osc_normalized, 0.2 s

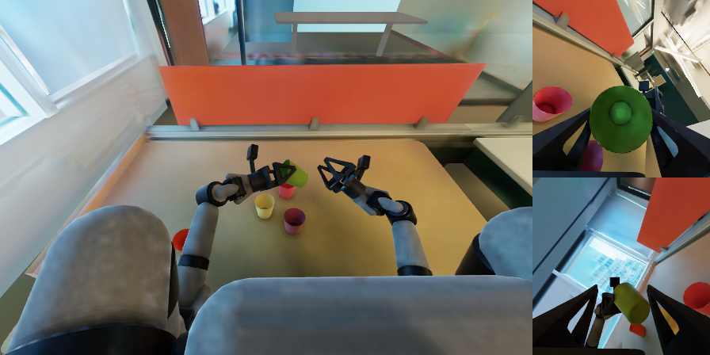R 537 -129 253, 58 74 34, 50 0 -86, 76. L 527 -10 234, 48 -87 -9, -52 -36 77, 74. Base. Camera 64 61 683, 70 -1 -72, -1 -100 0

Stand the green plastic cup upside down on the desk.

[0.009, 0.103, -0.005, -0.014, 0.039, -0.011, -0.70, 0.018, 0.082, 0.035, -0.199, 0.075, 0.068, -0.53, 0.000, 0.000, 0.000]
